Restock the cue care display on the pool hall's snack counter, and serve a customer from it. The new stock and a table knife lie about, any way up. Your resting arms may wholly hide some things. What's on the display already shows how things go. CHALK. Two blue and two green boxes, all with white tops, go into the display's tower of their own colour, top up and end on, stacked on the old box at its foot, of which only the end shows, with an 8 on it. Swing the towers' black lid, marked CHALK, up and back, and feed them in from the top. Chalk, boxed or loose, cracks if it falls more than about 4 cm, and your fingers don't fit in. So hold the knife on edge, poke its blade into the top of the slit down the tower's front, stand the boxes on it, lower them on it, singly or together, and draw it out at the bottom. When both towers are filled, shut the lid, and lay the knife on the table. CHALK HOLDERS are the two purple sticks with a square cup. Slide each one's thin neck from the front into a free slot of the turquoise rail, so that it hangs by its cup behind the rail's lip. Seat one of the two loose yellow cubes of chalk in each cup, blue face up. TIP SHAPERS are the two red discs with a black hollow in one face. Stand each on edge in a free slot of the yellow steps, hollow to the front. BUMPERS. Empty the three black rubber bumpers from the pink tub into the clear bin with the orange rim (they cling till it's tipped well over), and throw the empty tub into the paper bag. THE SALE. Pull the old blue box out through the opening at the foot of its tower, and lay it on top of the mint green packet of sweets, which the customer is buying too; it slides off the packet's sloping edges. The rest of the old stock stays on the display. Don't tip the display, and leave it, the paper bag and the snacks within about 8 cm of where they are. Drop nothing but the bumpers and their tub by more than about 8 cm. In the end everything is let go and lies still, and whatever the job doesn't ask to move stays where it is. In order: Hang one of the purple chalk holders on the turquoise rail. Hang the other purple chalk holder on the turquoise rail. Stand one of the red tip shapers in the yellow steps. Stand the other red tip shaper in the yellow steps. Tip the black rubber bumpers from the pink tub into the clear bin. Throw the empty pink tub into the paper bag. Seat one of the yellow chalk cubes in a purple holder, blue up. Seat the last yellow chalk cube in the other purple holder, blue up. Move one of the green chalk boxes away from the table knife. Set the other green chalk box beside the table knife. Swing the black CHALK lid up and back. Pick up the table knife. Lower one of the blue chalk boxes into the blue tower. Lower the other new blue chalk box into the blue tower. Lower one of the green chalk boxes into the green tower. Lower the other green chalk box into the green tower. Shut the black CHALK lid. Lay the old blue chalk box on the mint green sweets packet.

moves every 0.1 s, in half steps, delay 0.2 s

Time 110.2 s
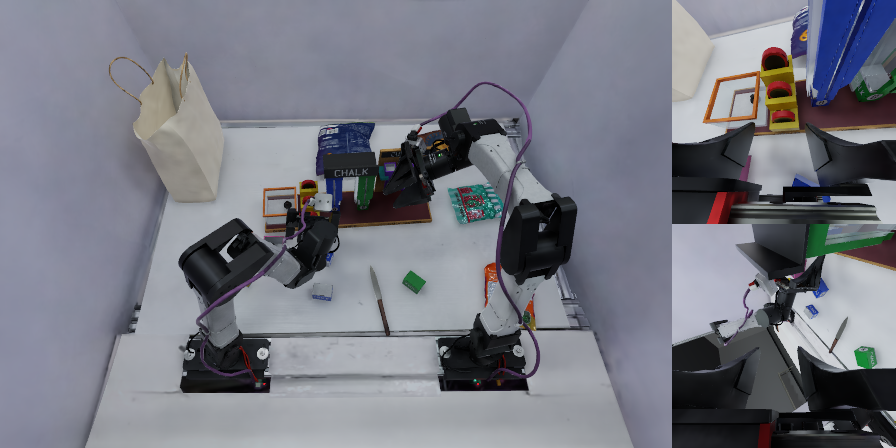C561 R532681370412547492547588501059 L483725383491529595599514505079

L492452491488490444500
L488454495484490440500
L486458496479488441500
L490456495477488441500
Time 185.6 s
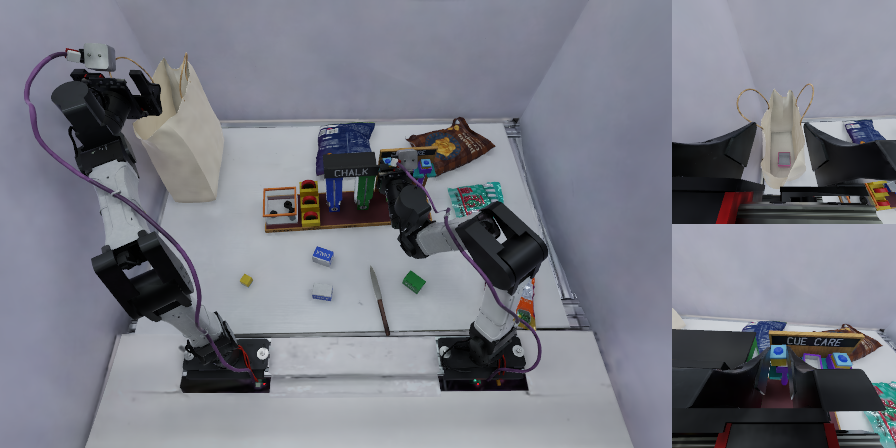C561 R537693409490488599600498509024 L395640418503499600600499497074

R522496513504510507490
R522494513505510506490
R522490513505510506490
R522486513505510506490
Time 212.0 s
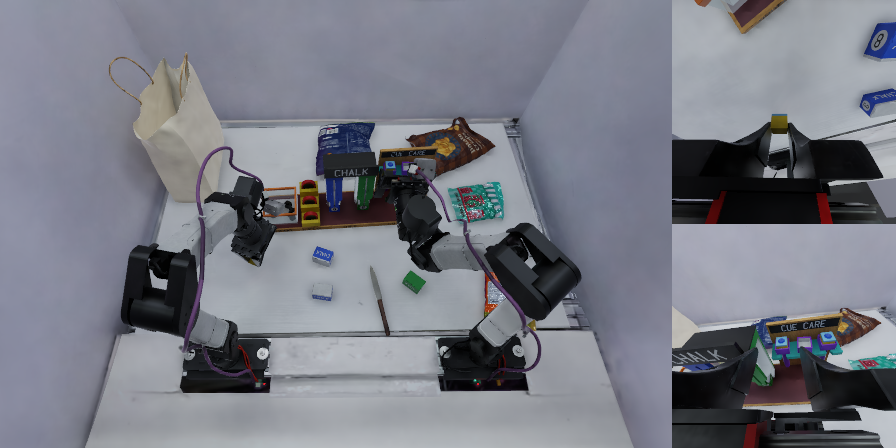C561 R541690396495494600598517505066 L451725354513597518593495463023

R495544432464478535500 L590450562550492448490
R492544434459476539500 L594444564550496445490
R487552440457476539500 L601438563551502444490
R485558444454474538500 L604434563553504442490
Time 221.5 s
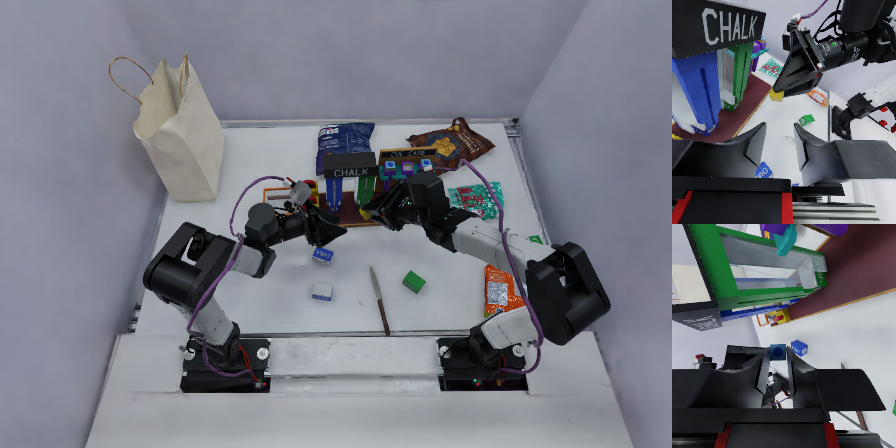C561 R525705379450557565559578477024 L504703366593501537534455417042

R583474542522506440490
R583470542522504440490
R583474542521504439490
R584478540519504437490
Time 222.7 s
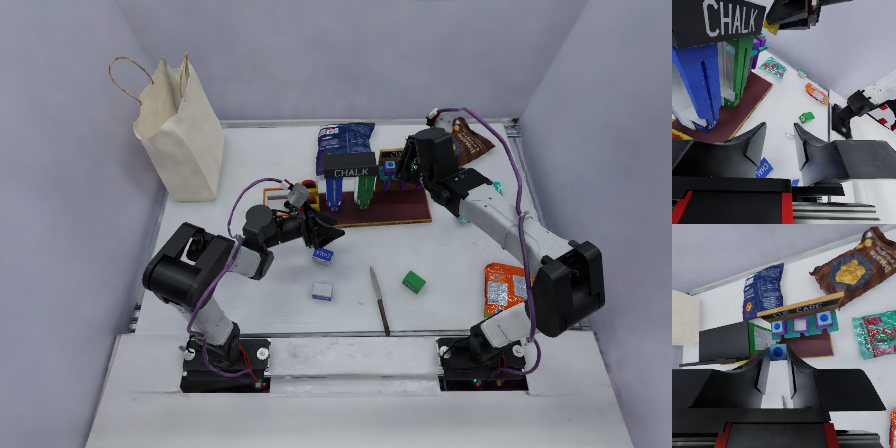C561 R546686398490551585596526495024 L503704365593501537533456417042

R525456579532508466490
R521480578526508475490
R521504572518508481490
R521508551512508487490
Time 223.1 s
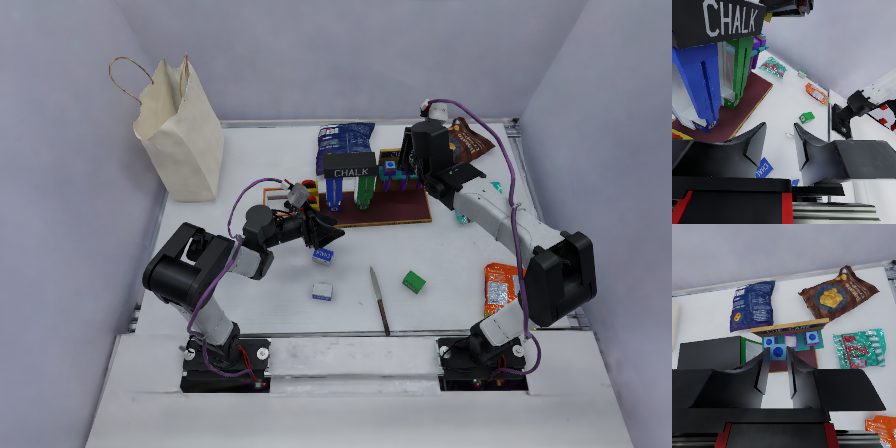C561 R548683407498544590599511497024 L503704365593501537533456417042

R524516530505506490490
R523514514502506493490
R522516507500504494490
R522526504498506494490
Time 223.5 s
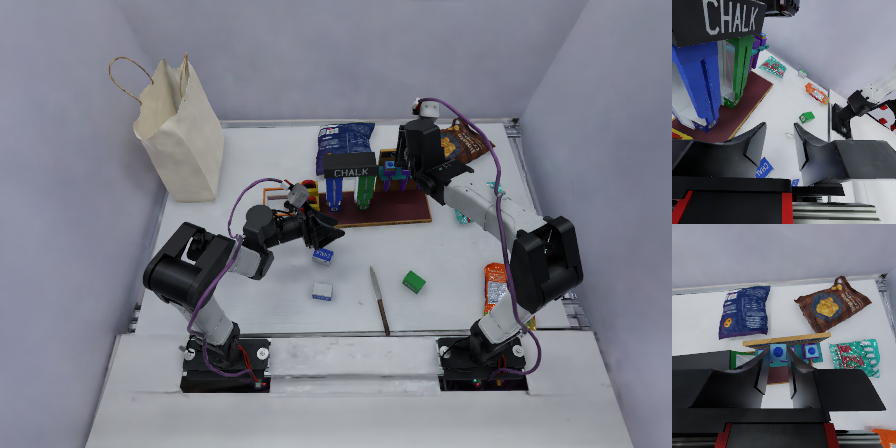C561 R549687412501543590600505496024 L503704365593501537533455417042

R523534501495504494490
R521540500492504494490
R523542498492504494490
R521544497492504494490
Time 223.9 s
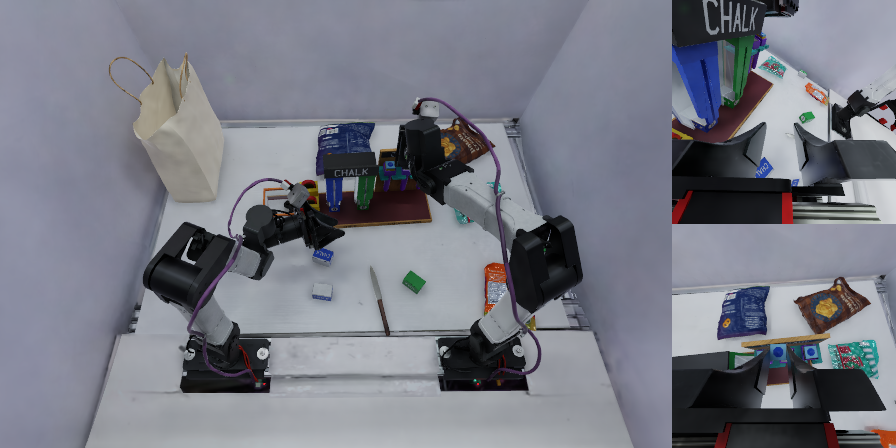C561 R549688412501544590600504496024 L503704365593501537533455417042

R522544494491504492490
R520544493491504492490
R520538496492504494490
R520534496492504494490
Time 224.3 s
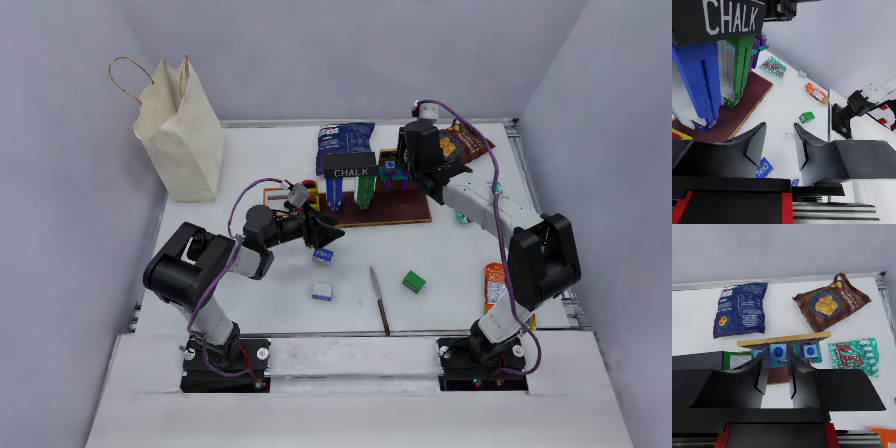C561 R549691412502546589600503496024 L503704365593501537533455417042

R520532496493504495490
R520530496493504495490
R519528494493504495490
R520528493493504495490
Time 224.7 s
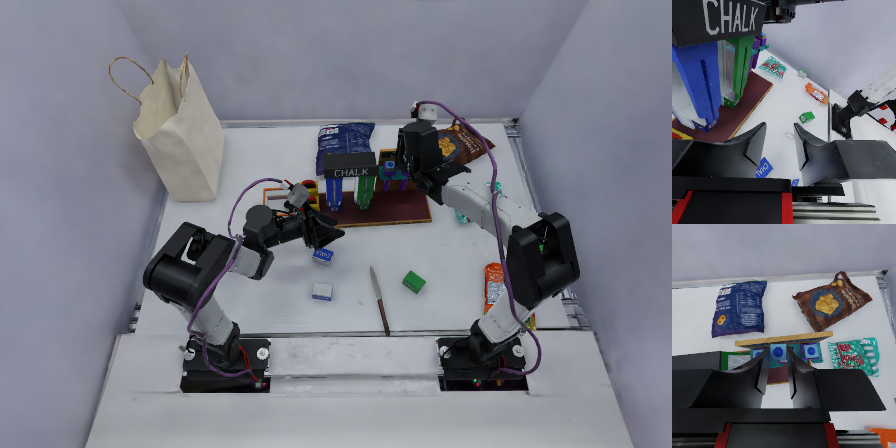C561 R549692412502546589600503496024 L503704365593501537533455417042

R519526494495502494490
R513518497
R507508499
hold
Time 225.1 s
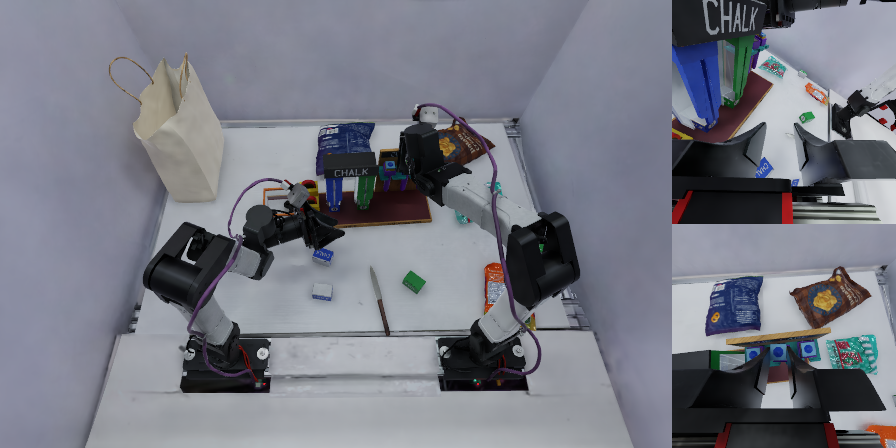C561 R552695411504549587600501495024 L503704365593501537533455417042

R499496501
R500496500
R499496501
hold
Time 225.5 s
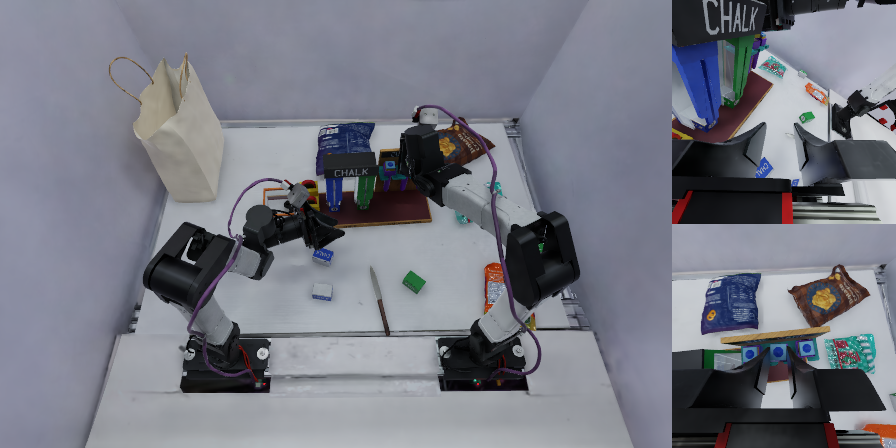C561 R552695411505549587600500495024 L503704365593501537533455417042

R499496501
R500496500
R500496500
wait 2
R496502501
R492508500
R492508500503500503490
R494512500
R496516498500498503490
R494514500
R494508500
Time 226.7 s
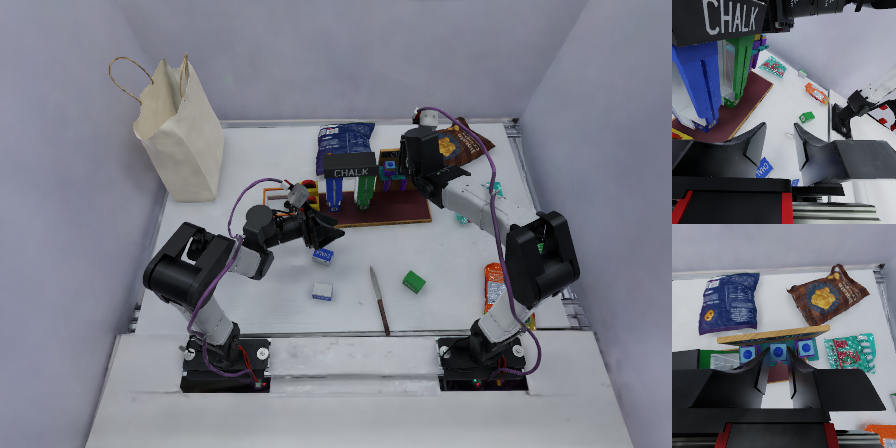C561 R553697411505548587600500494024 L503704365593501537533455417042

R493508498
R494506500
R494506500
R493506498
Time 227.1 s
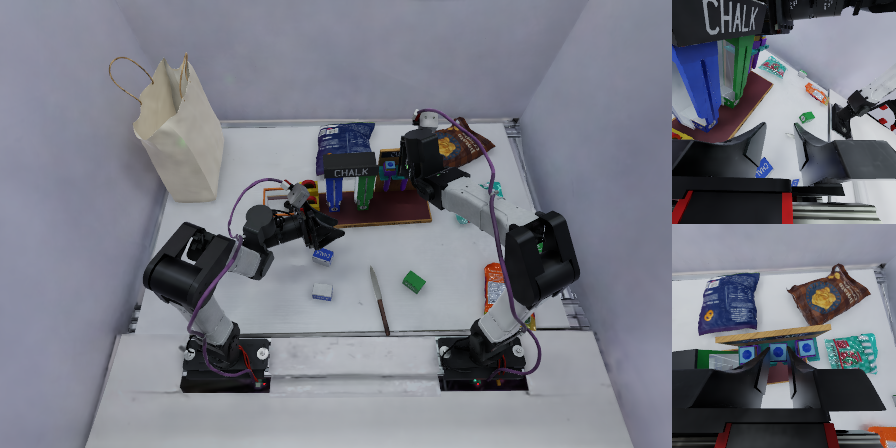C561 R553697411505548588600500494024 L503704365593501537533455417042

R493506498
R493506498
R496506498
R496506498
R496506498
R496506498
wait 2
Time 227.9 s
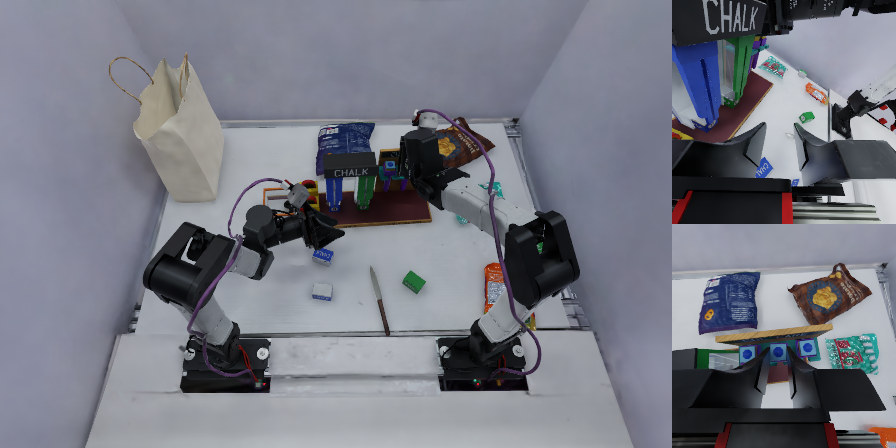C561 R552698411504548587600500495024 L503704365593501537533455417042

hold
hold
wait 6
R499496501501500499515
R500498500501500499515
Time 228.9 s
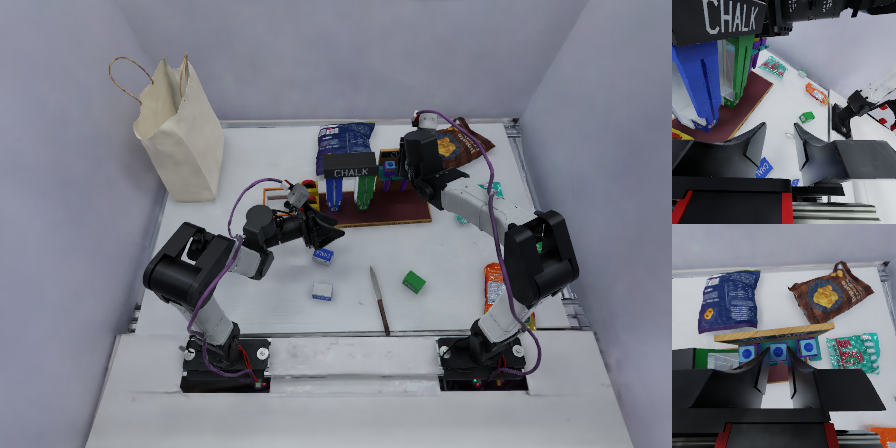C561 R552699411504549587600501495024 L503704365593501537533455417042

R500498500501500499514
hold
hold
hold
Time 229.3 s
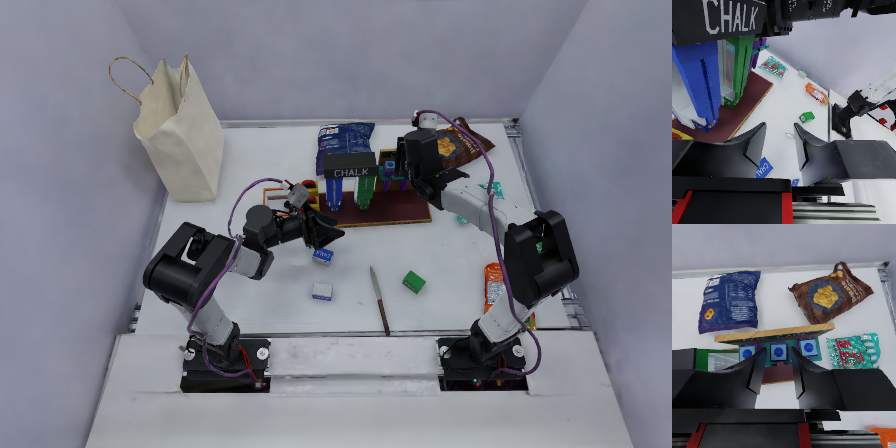C561 R552698411504548587600501495038 L503704365593501537533455417042

hold
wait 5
R503480497503502500516 L497512484492492512500
R503462495504502502516 L491526468486484523500
R501446486504500502512 L489516451488484529500
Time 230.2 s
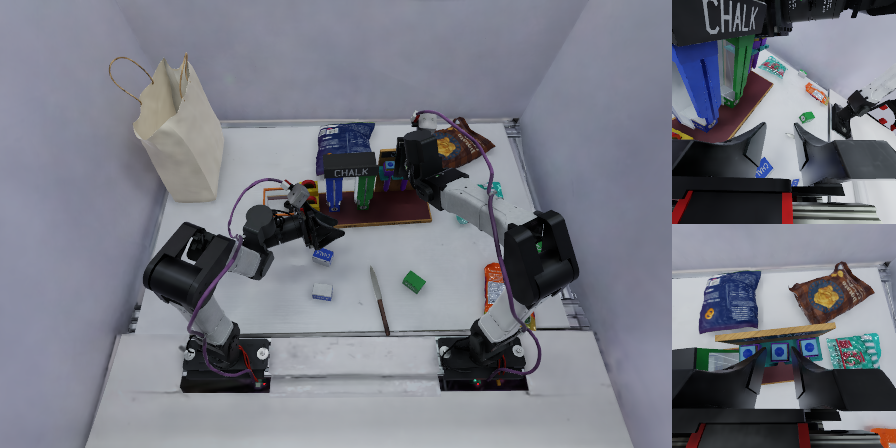C561 R552699411504548587600501495042 L503705365593502537534454418042

R501432477 L492496443497486530500
R501426462497492500500 L493488447501488528500
R500426449490486498500 L489494448500490530500
R504462438478482493500 L489496454501492528500
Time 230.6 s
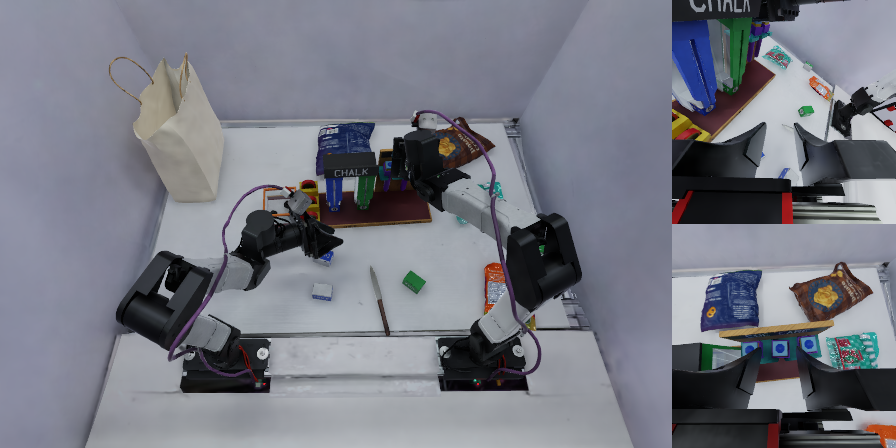C561 R551695408503549587600501496054 L502702357589513543544457421042

R506502425467476490500 L488496457501494526500
R504520438469480490500 L493498471502496520500
R505540434467478490500 L497488479505498514500
R507548427465478488500 L501474486509500510500
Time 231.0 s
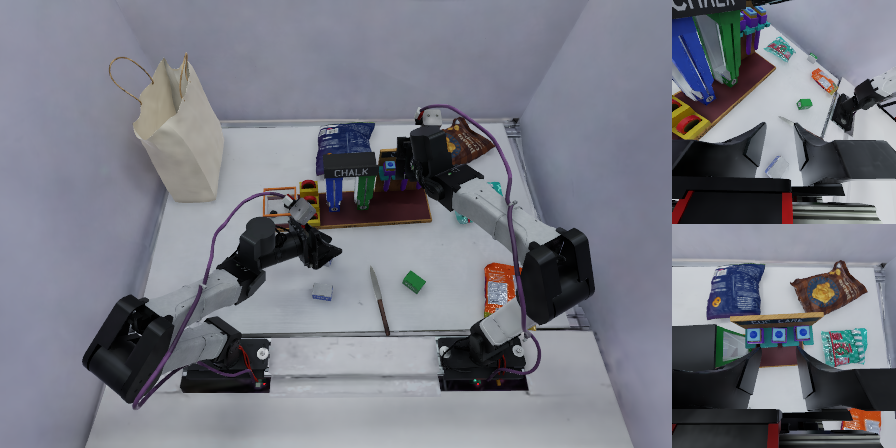C561 R552692401499556583600497503054 L501701350586522546551462423042

R508546428467478490500 L505462488512502505500
R510550418465476488500 L510448491516502499500
R508552413464474487500 L512446495516502497500
R508546418468478488500 L511450498516504497500
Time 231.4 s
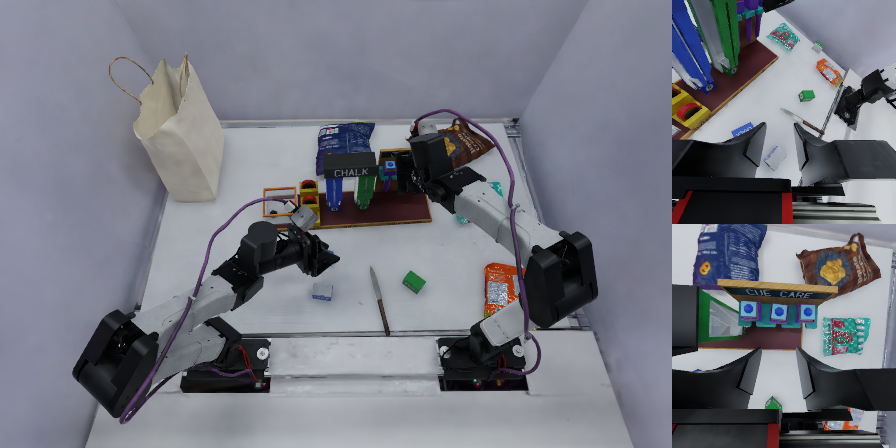C561 R553699393496567574599493512054 L499702347584527546554464423042

R507546411465476488500 L513452502513504497500
R507546408465474488500 L512454505514502495500
R506540417469476490500 L512454505513502494500
R508540410467474490500 L511456503513504494500
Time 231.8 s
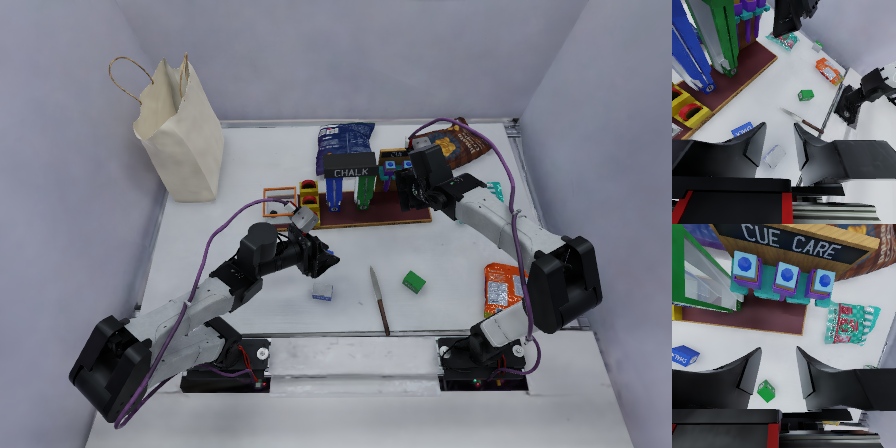C561 R554706383493577564597490522054 L499701347584528546554465423042

R505540407465472488500 L513456502513504494500
R505534415469476490500 L511458503512504495500
R504538408465472488500 L508470500509502495500
R504538403464470487500 L503488500
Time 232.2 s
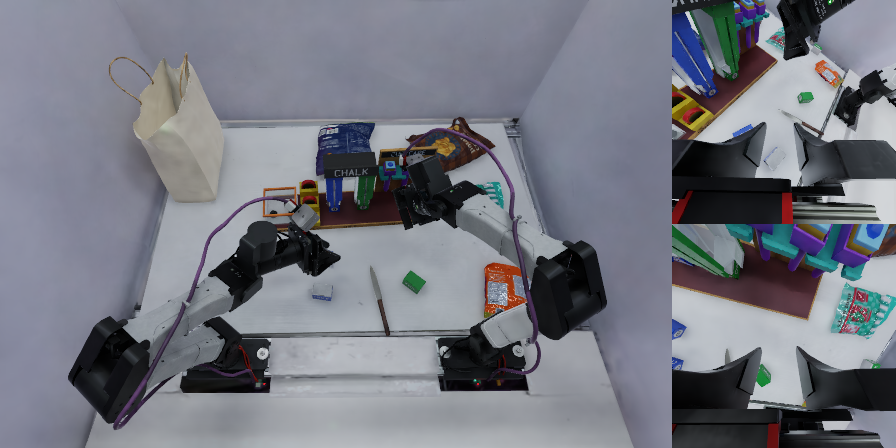C561 R554712373491584553593488534054 L501697347585525547553468421042

R505528418469476490500
R505528412465474488500 L500504500
R507526411462472488500 L500504500
R506530401458466486500 L500504500
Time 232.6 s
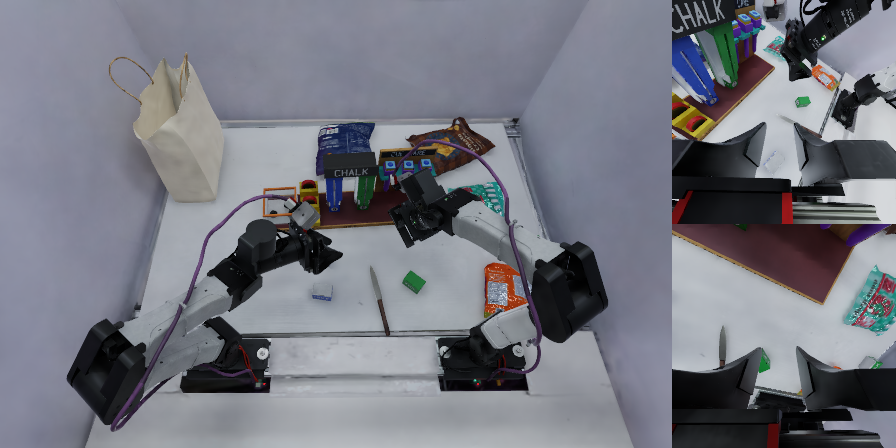C561 R554717364491590542588488545054 L501695347586523546552469420042

R506534396454464485500 L500504500
R511528416462474488500 L500504500
R510528421463476485500 L500504500
R511530428463478485500 L500504500
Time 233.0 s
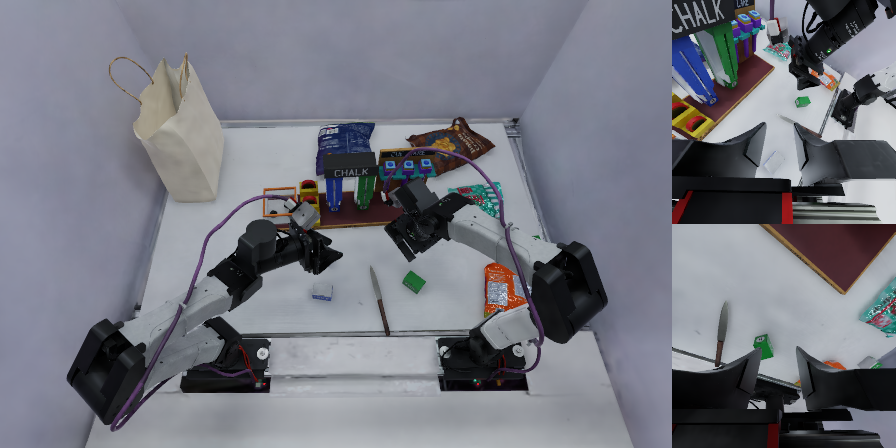C561 R552720354490595528580491560054 L501695347586523546552469420042

R508528434464478487500 L500504500
R508526440465480488500 L500506500
R509522447468484488500 L499506499
R506520449471484488500 L499508499
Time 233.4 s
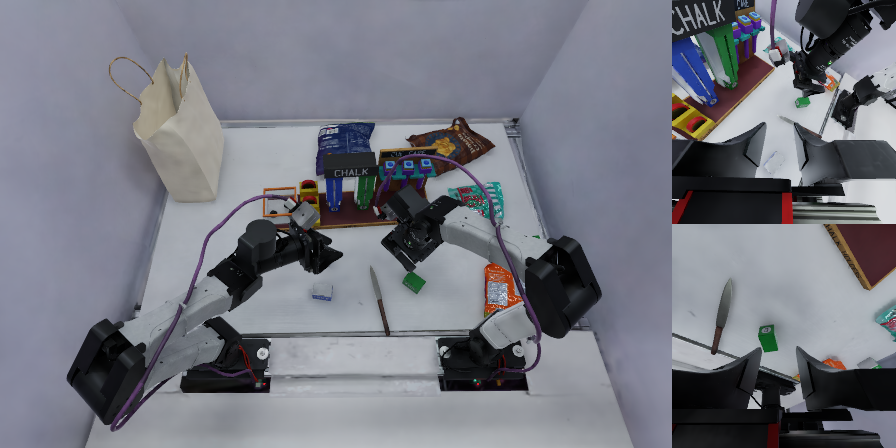C561 R552724348493598518574493567054 L501695347586522547551469420042

R507516456475488490500 L499508499
R508512461476490492500 L499508499
R509512465478494493500 L499508499
R511516464478494490500 L499506499
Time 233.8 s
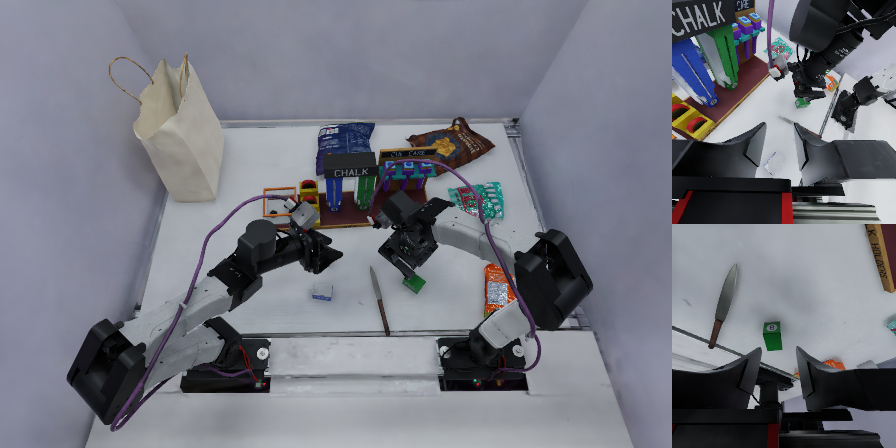C561 R551726345495599512569495572054 L501695347586522547551469420042

R509518465478494490500 L500504500
R509512465479494492500
R510508469481496493500
R512502471483498496500
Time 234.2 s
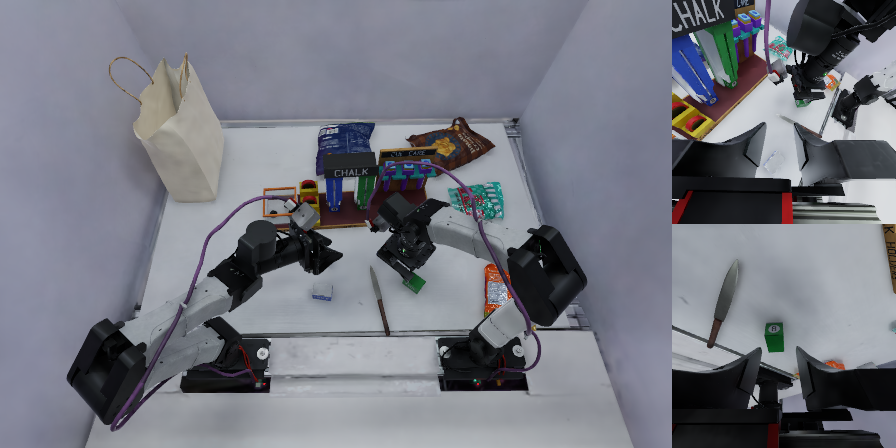C561 R551729344497600509568496573054 L501696347586523546552469420042

R510502472485498495500
R510500472485498495500
R511500474485498495500
R510500475486498496500
R510500481489498497500
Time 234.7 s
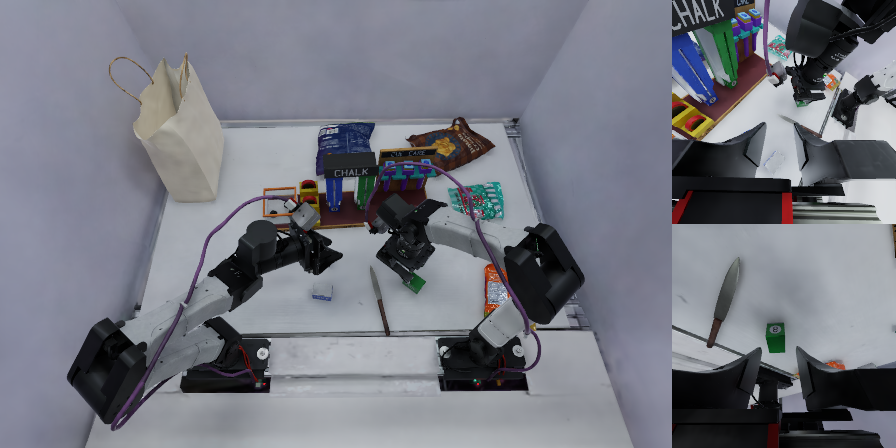C561 R551729343498600506567497574054 L501696347586523546552469420042

R506498489493500498500
R503498495
hold
R498498504
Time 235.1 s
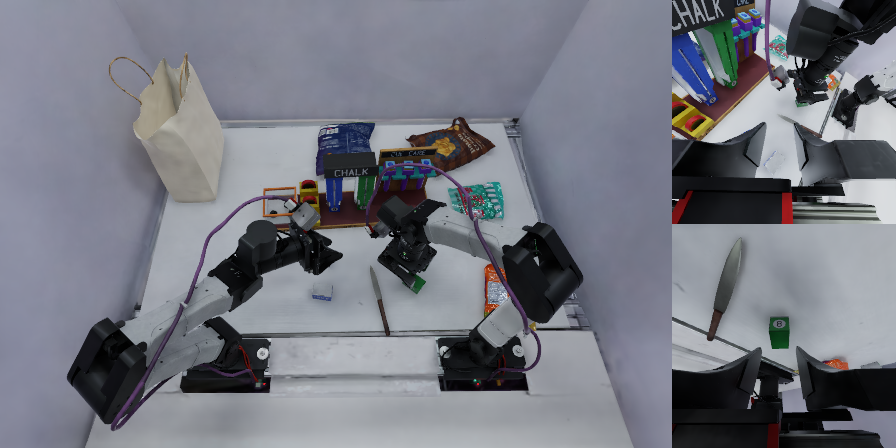C561 R552729340499600501567500575054 L501696347586523546552469420042

R498498504
R498498507
R497498505
R497498505
R497498505
R498498504
R498498504
R498516510
R496528514505502503500
R495538515505502503500
R497534511505500503500
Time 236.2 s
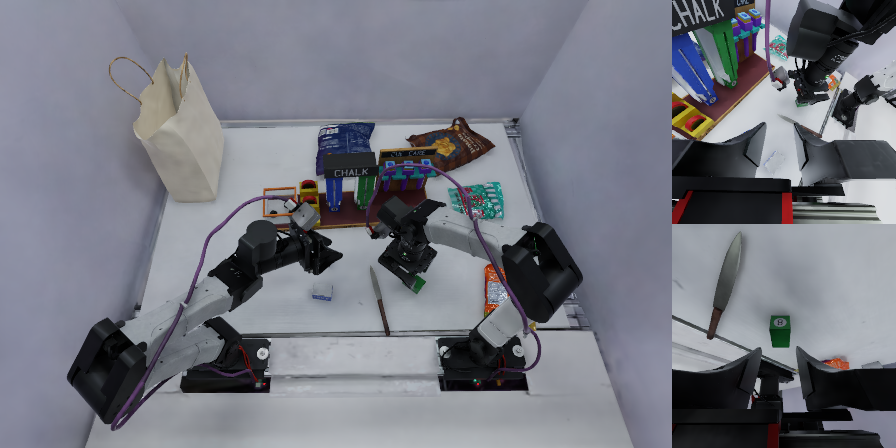C561 R552730340500600500567500575054 L501696347586523546552469420042

R504536502
R507534499
R510534496
R510532496
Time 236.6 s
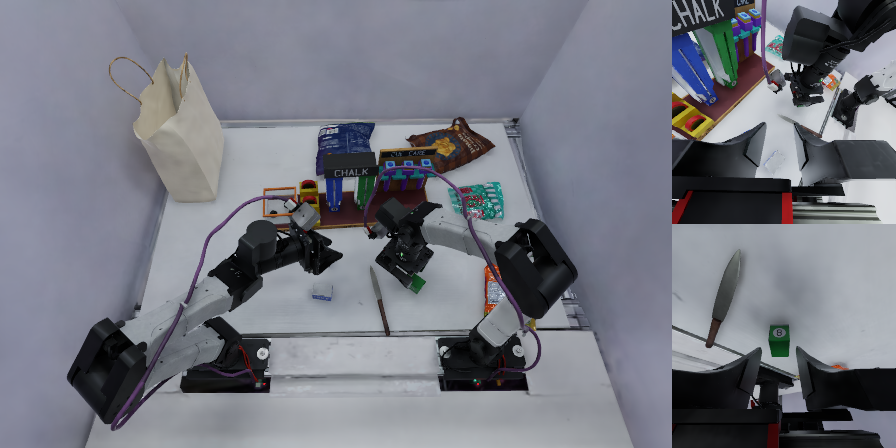C561 R551733342498600502567500575054 L501696347586523546552469420042

R512532495499500499500
R512530492497500497500
R513530491
R513524491
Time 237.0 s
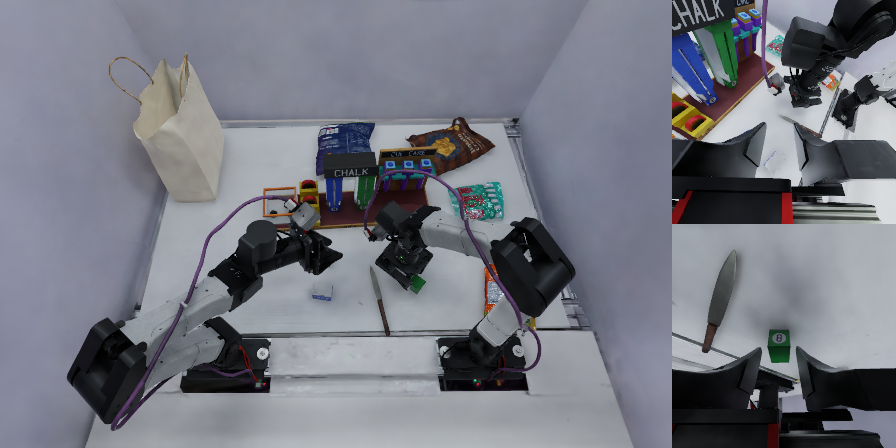C561 R551736342498600502567500574054 L501696347586523546552469420042

R512520492
R510514494
R510514494
R512514492
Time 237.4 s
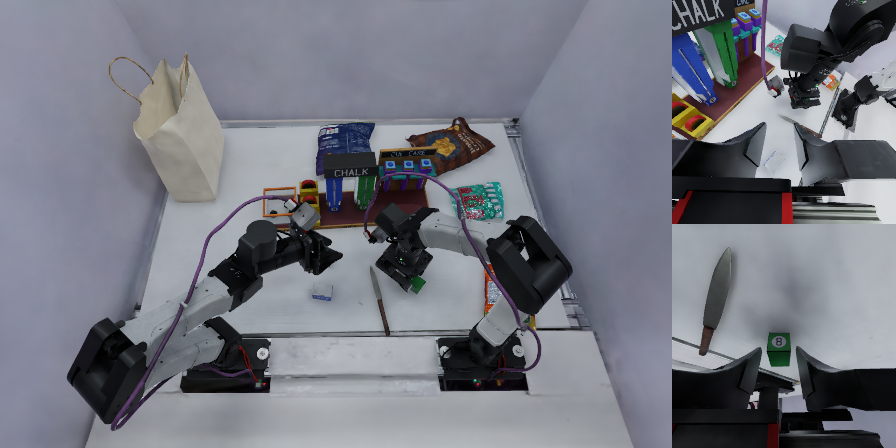C561 R551738341498600502567500574054 L501696347586523546552469420042

R512514492
R510512494
R506506500
hold
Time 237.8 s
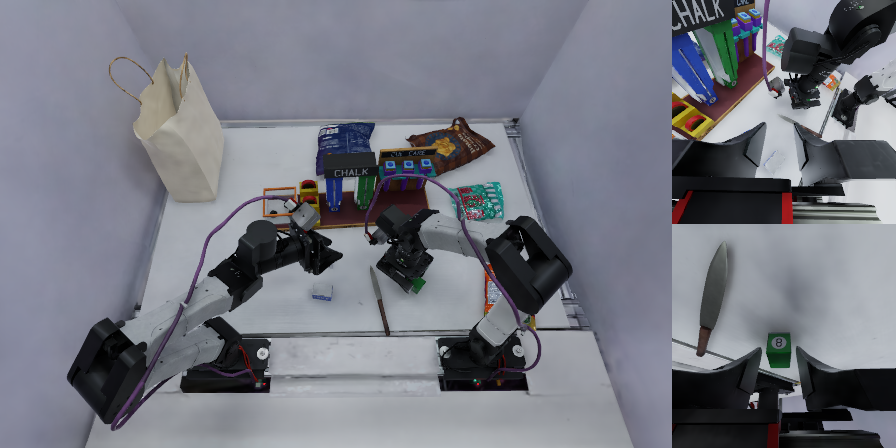C561 R553739340499600501567500574054 L501696347586523546552469420042

hold
hold
hold
R500500497499500499464
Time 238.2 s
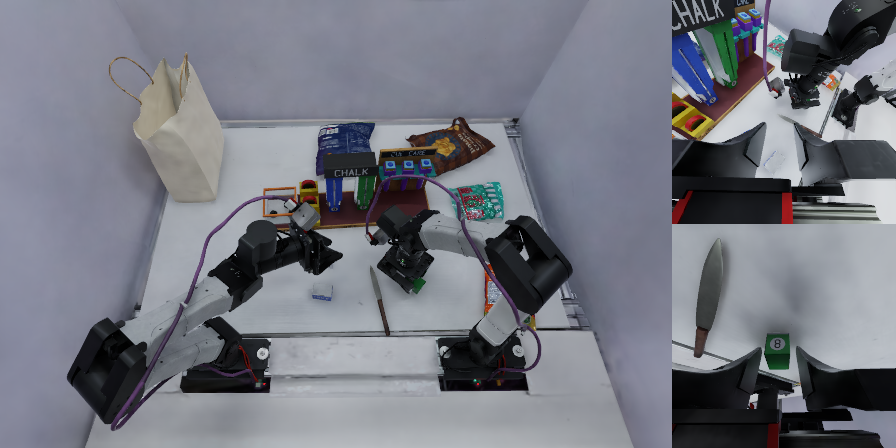C561 R553739341499600501567500575054 L501696347586523546552469420042

R500500497499500499464
R500500497499500499474
R500498497499500499488
R500498497499500499487
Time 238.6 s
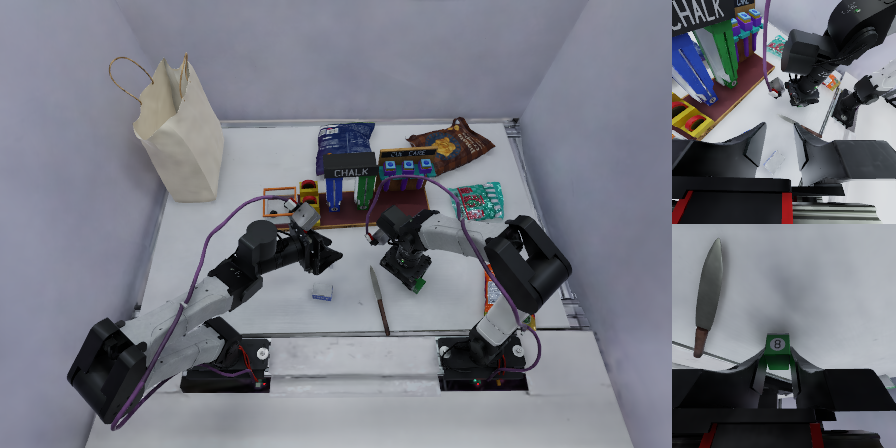C561 R553740341499600501567500575032 L501696347586523546552469420042

R499498499500500500487
hold
R496486501 L494484524500492506500
R494472502501502501490 L490468549499484511500
R466444525513502512490 L489440574503478513500
R436420546527500524490 L485430588505474514500
R413418556536496532490 L477442585505474517500
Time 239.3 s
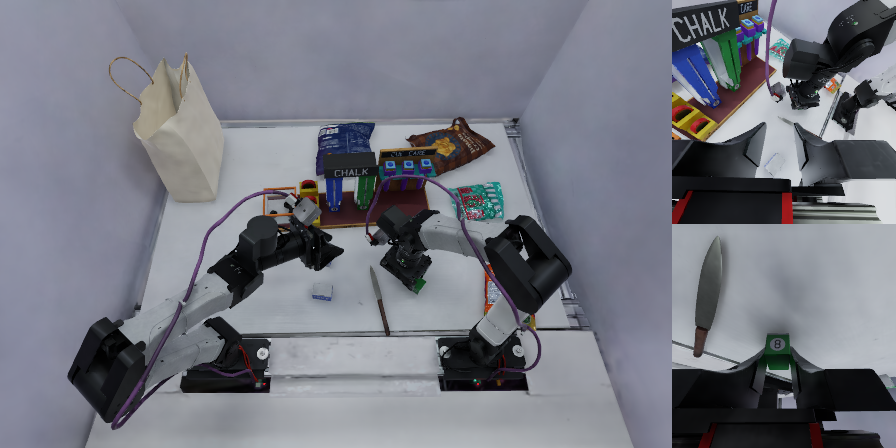C561 R553739340499600500567500575032 L502689351584522550554470422042

R405426553539494532490 L473454578503476519500
R411446542535494528490 L472468565500480518500
R407454546535494528490 L471468563499480517500
R401454554538496531490 L471464563501480516500
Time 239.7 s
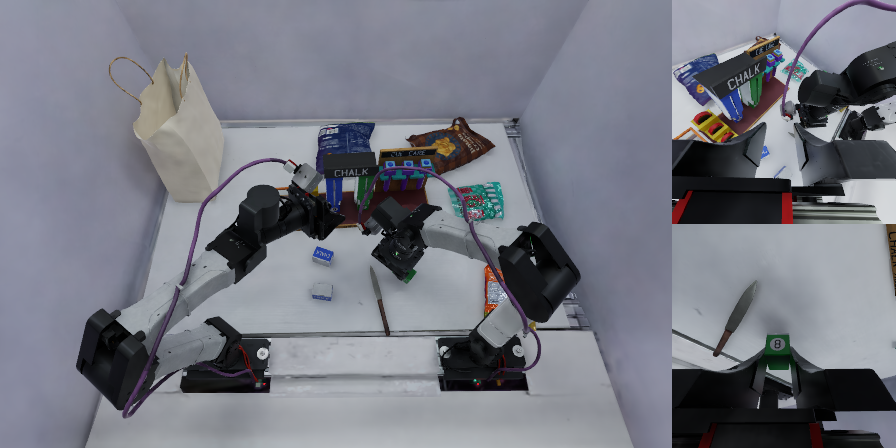C561 R543731346488599512564498577032 L501676363577522560564475427042

R398450556539496532490 L471462563502482514500
R393438563542498535490 L473470554502484514500
R393430563542500535490 L473480545501486513500
R393424566542500538490 L475488538501488513500
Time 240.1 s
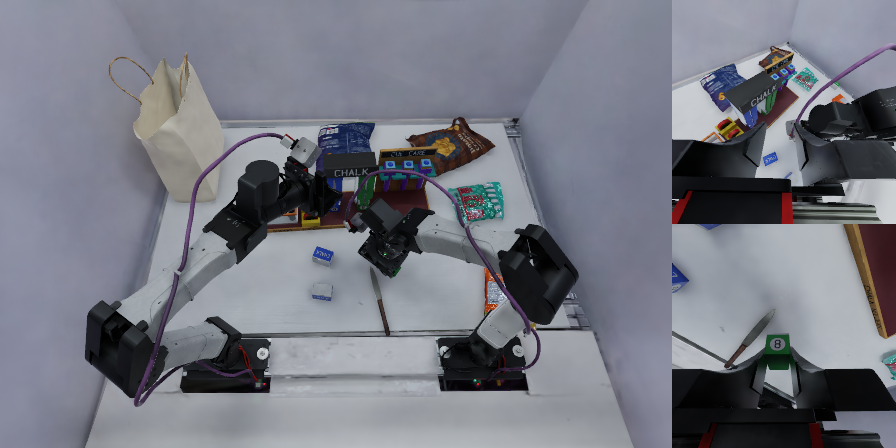C561 R534729349480596522561495579032 L500668371572523566570477432042

R390420566542500538490 L477488537499488511500
R390420563540502539490 L477484537501488510500
R389418562540502539490 L478482536502490509500
R382426557542502541490 L478484536502490509500
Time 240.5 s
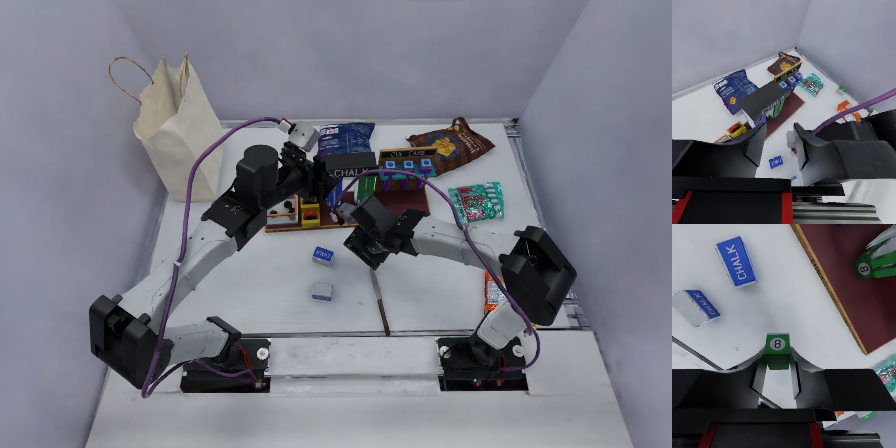C561 R520722355467587535560491579032 L498663376568524570574480436042

R378430552540502542490 L480486534502492509500
R374432548540502542490 L481486533502492509500
R371426545540502545490 L482494524501494507500
R370418543540504548490 L482502516500494508500
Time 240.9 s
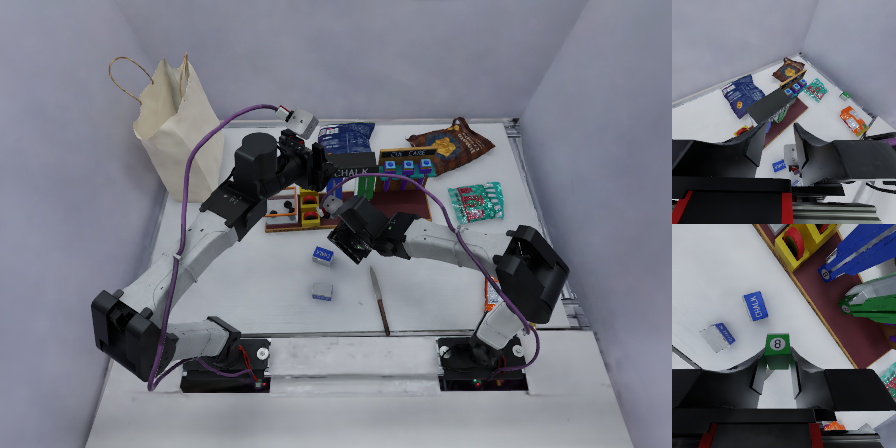C561 R508719359456578545560488579032 L497658380565522572576481437042

R374414539538506549490 L484510512500496508500
R373412538537506550490 L485512510500496508500
R372412534538508552490 L487510509501498507500
R379412530535508552490 L487510509500498506500
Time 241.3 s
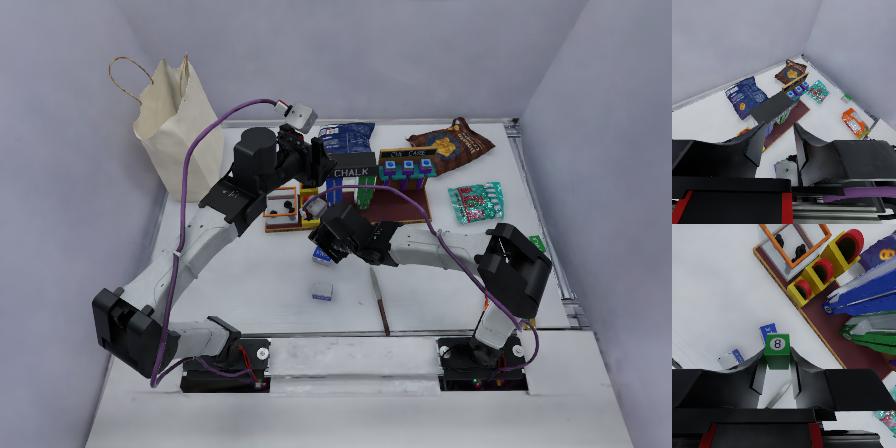C561 R494717361447566553560486579032 L497657381564522573576482438042

R378412523534508553490 L490508509500498506500
R377410521534510556490 L494506505
R381408520531510556490 L499504501
R380410513531510558490
